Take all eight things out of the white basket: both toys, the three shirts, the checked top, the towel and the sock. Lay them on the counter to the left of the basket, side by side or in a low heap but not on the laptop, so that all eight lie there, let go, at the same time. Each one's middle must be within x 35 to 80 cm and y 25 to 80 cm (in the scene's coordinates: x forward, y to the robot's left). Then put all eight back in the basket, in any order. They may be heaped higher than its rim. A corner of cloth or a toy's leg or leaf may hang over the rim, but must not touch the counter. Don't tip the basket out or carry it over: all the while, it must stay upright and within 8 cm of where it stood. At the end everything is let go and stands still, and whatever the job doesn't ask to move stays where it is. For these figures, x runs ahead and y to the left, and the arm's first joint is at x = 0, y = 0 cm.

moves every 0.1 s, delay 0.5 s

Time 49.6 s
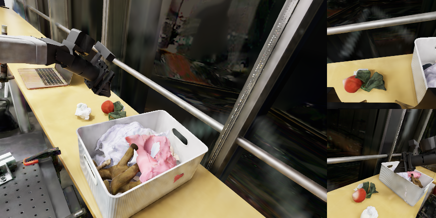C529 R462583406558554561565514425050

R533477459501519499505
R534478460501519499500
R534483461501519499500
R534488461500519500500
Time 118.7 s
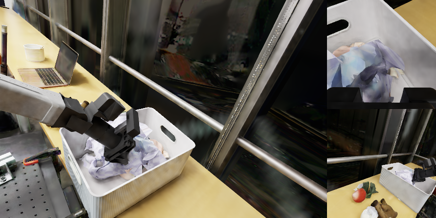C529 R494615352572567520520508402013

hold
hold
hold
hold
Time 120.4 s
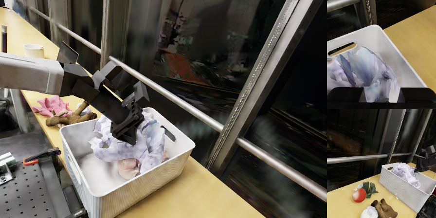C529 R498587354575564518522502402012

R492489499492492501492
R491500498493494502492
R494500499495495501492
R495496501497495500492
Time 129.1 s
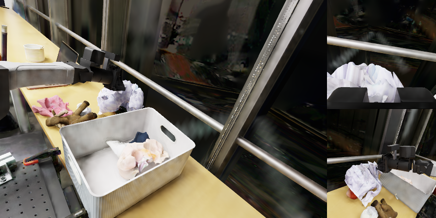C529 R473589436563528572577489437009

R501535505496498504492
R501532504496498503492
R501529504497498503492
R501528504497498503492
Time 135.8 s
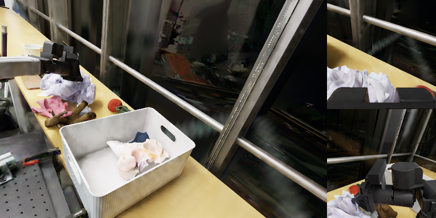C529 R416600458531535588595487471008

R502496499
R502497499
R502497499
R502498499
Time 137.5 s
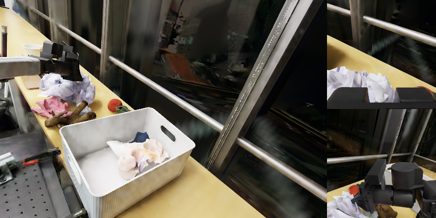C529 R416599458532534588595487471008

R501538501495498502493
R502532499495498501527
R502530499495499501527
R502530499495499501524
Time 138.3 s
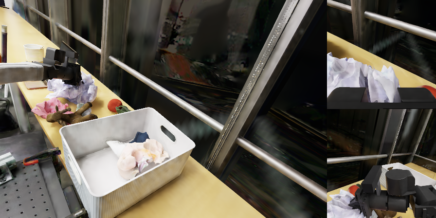C529 R417605460530535589595487473021

R499498492
R498483487498500502500
R498462479498500502500
R499440472498500503500
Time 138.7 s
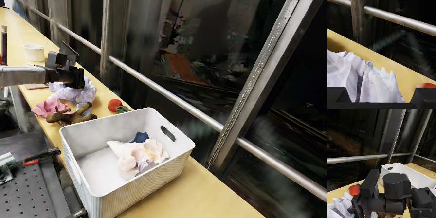C529 R417609461530536588595486474035

R501420467
R501426475502501502500
R502415473505501502500
R510418465503503503500
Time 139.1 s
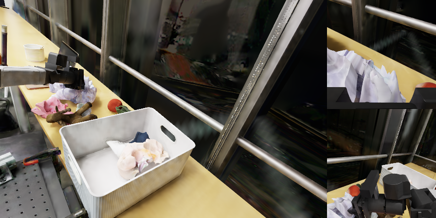C529 R417610459528537588596486475035

R508436470502502503500
R515435462501504504500
R521445461500505505507
R524454457498506506507
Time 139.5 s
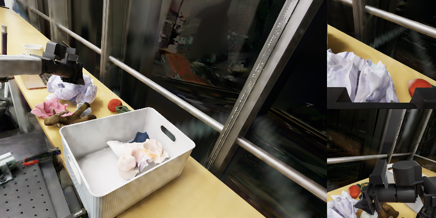C529 R418597453528541587596487476035

R527457456499507506505
R517462466501505505500
R515466466500505505500
R516468466500505505500
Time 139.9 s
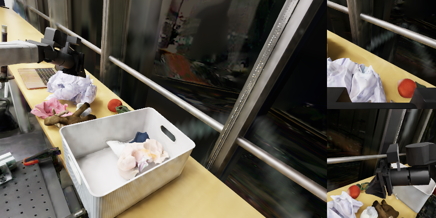C529 R424587444529545585596489473037

R519470463499506505500
R514469469501505504500
R518466466501506504509
R519466465501506504509
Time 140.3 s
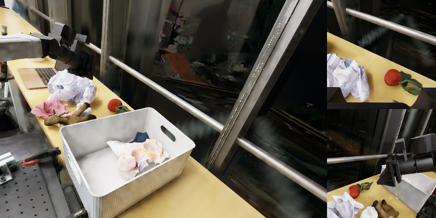C529 R435583434533551580594492467042

R521466461500506504505
R515465468502505503500
R515463467502506502500
R514462466502506502500
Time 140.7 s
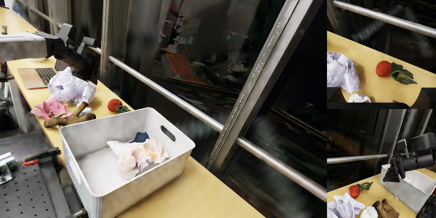C529 R441585427534556575593494463044

R517462462502507503500
R511461469503506502500
R514461466503507501505
R514460464503507501505
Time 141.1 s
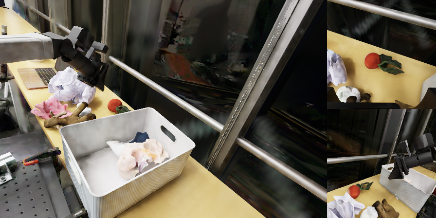C529 R450586418536562570590496458051

R516459461503507501500
R511459468504506500500
R512461466503506500500
R511463464503506500500
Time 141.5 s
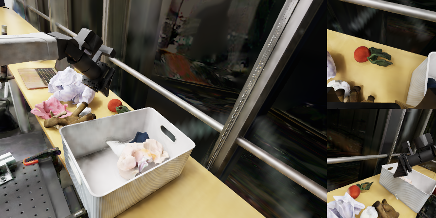C529 R458587408537568563587498451053

R513463460502507500500
R508462468503505499500
R510463465502506499500
R510465464502506499500
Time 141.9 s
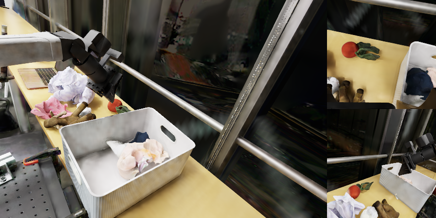C529 R465586399539571559584499446056

R512464460501506499500
R509462468502505497500
R511463467502505496500
R512466467502506496500
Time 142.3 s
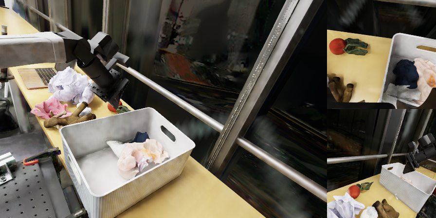C529 R472585388540575553579500439056

R515470463502506497500
R510469471502505497500
R512479474502505497500
R512487481502504497500
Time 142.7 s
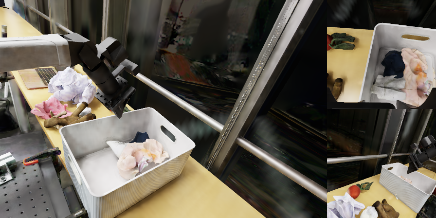C529 R477587378540579547575501434056

R512493486502503497500
R511494490502502497500
R512495496502501495500
R511496502503500495500
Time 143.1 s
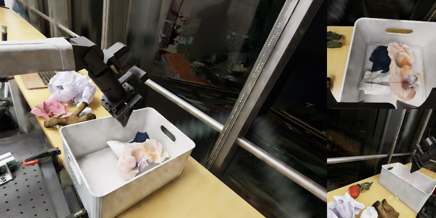C529 R484587367542581541569501428056

R509499506503500495500
R507499507503500496500
R507498507502500496500
R507498506502500496500
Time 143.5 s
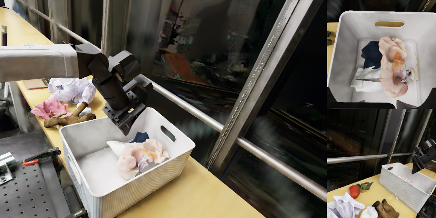C529 R487591363541583539567501426056

R507498506502500496500
R507497505502500496500
R507496505502500496500
R505494504502500496500
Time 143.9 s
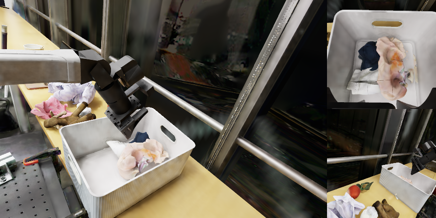C529 R488594363541582539567501426056

R504492504502500496500
R504491503502500496500
R504489503502500496500
R503489503502500496500
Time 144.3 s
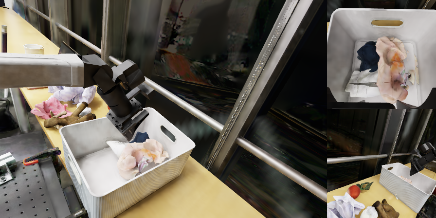C529 R489596364541582539567501426056

R503489503502500496500
R503490502502500496500
R502491501501500497500
R500491500
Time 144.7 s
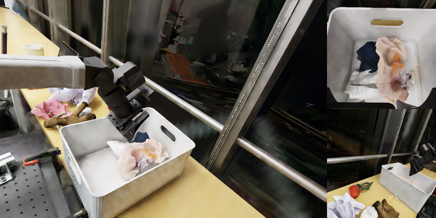C529 R490597364541582539567501426056

R499490500
R499491500
R500491500
R500491499
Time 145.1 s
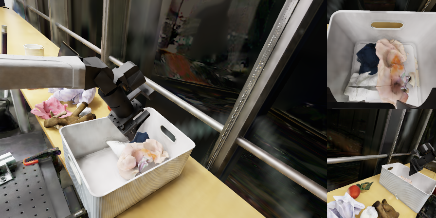C529 R491597365542581540567501426056

R500491500
R500491500
R500492500
R500494499
R500497500
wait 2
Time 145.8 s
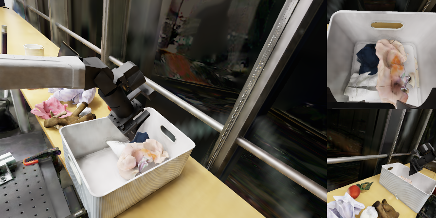C529 R491596365543581540567501426056

hold
R500502499
R500502499
R500502499
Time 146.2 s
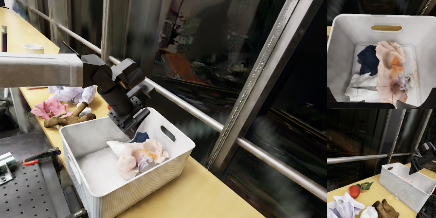C529 R491595365544580541567501426056

R499503499
R499503499
R499503499
R507513505502500498500
R514522511504501496500
R521533516506501494500
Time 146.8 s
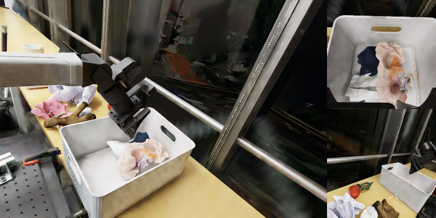C529 R491594365544580541567501426056

R526537520507501492500
R524527518507501493500
R522529517506501493500
R519534515505502495500
R515543512503502498500
R511539509
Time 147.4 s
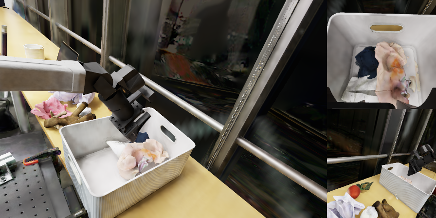C529 R493600366546578542567500426056

R509537507
R506535505
R504535504
R503536504501501502500
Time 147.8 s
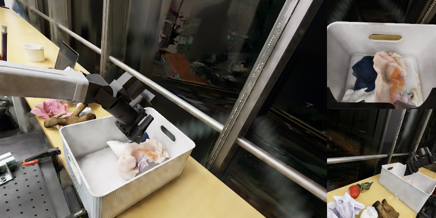C529 R498604370552572546567499426056

R502536503
R502536503500501503500
R502535503500501503500
R501535503500501503500
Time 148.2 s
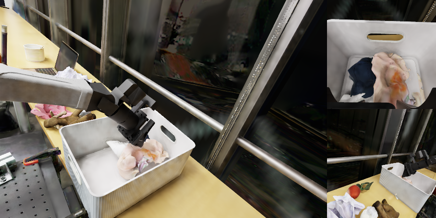C529 R500608372554570547567499425056

R500534502499501504500
R499531502499501504500
R499528501499501504500
R500525501500501503460
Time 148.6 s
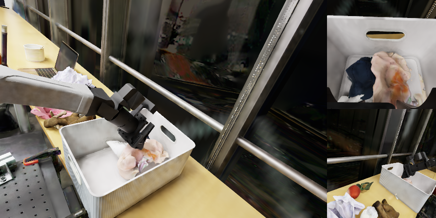C529 R501611372554569547567499425056

R500524501500501503460
R499525501500501503460
R498524501499501504481
R497518500499501503500
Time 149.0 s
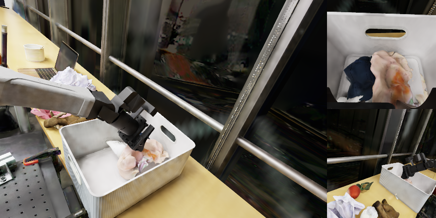C529 R501614372554570547567499425056

R499508500
hold
R502494501
R501494501
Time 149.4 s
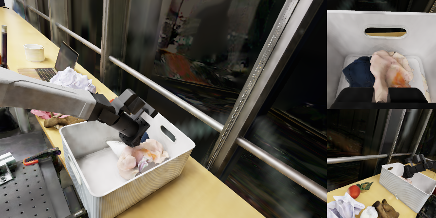C529 R501617373554570547566499425000

R501495501
R501495501
R501495500
R501495500
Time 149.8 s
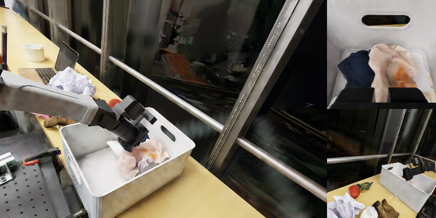C529 R501621372552572546566501425000

R501496500
R500496500
R501496500
R501496500
R500496500
R500496500
R500496500
R501496500
R500496500
R500496500
R500496500
R500497500
R500497500
R500498500
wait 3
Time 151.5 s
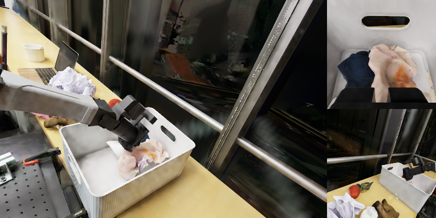C529 R501621372553572546566500424000

hold
hold
R500501500500499501540
R500501500500499501540
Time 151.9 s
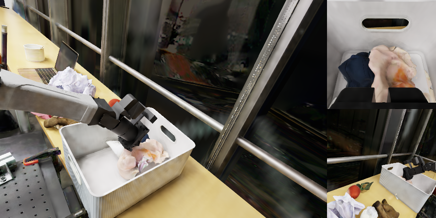C529 R501620372553571546565500424000

R500501500500499501540
R499501501500499501531
R499501501500499501513
R499501501500499500507
hold
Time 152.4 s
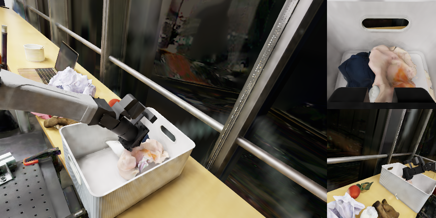C529 R501620372553571546565500424018

hold
hold
hold
R500505501499500501500
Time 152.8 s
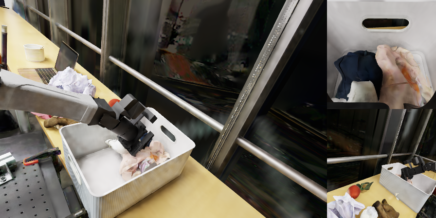C529 R501620373553571546566500424061

R500509503
R500512503498500502500
R500515504
R500517504498500502500
R499522504498499503500
R499526505497499504500
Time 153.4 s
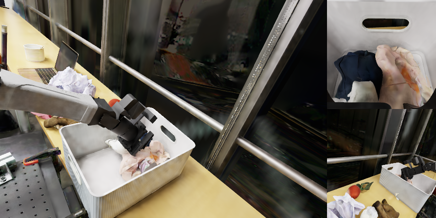C529 R501620372553571546566500425060

R499528506497499504500
R498527505497499504500
R495525503497499504500
R495523502497499504460
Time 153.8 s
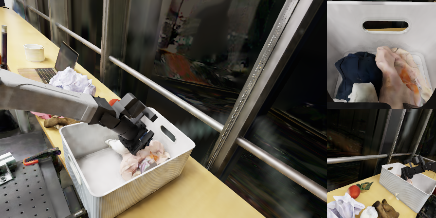C529 R501619373553571547566500425060

R496523502497499504460
R496523502497499504460
R496523502497500503476
R495520501497500503493
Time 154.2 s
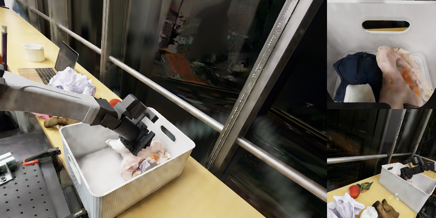C529 R502620374553571547566500425060

R495518500497500503494
R496517498498500503494
R496516497498500503494
R496515496498500503494
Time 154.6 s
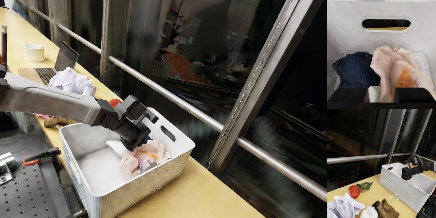C529 R502622374553571547566500425007

R496514495498500504494
R496513494498501503494
R496511494498501503494
R496508494498501503494
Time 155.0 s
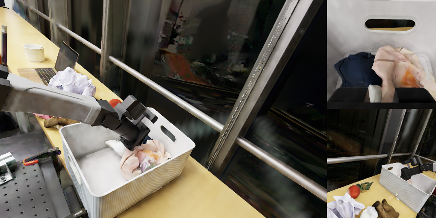C529 R502622376552571547567500426007

R498505494498501502494
R498503493498501502494
R498503493498501502494
R498503494498501502494
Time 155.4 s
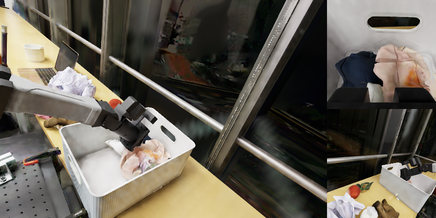C529 R501624377551571548568501426007

R498503494498501502494
R498503494
R499503494
R499502495
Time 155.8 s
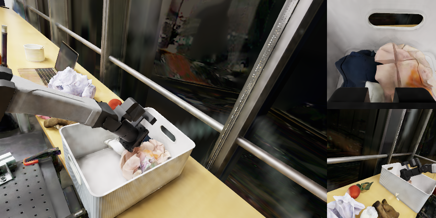C529 R501625377551572548568501427007

R500501496
R501500497
R501500497
R501500498
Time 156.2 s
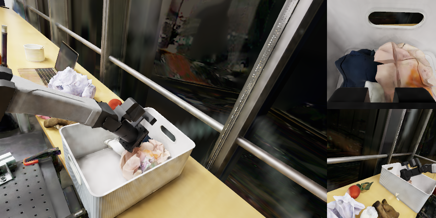C529 R500625376550572547568501427007

hold
hold
hold
hold
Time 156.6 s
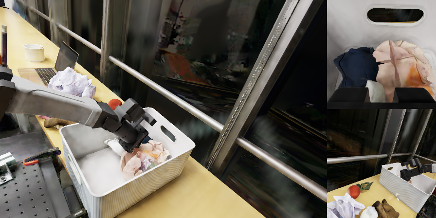C529 R500626376550573547568501426007

hold
R501498501
R501498501
R499484502
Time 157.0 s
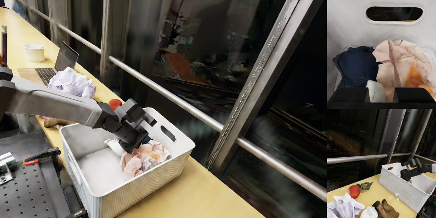C529 R500626375549574546567501426007

R496469503
R493448504501499498494
R492428508503498496494
R497428512506498493494
R498409517510498489494
R502413522512497487494
R506417525514497486494
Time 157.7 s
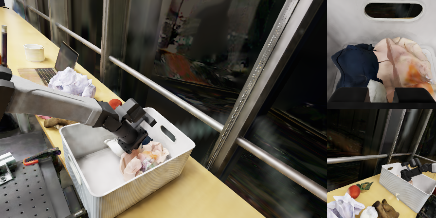C529 R498626373547578542567501426007

R509422528516497485494
R509428529516496485494
R510429530517496485494
R512429531517496484494
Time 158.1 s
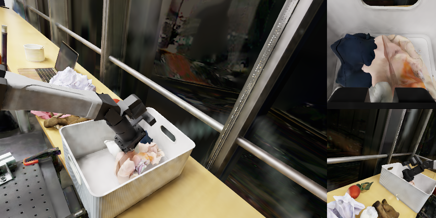C529 R495623369542583536566499425007

R512431530517496484494
R507417528516497484494
R500410523515498485494
R495410516513499488494
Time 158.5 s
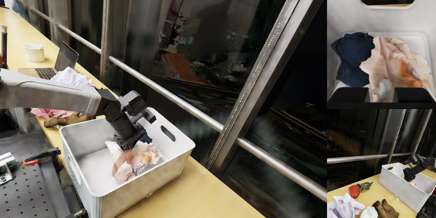C529 R494620368542584534565499424007

R491422506510500491494
R490435500507501493494
R493464498503501497494
R497487498
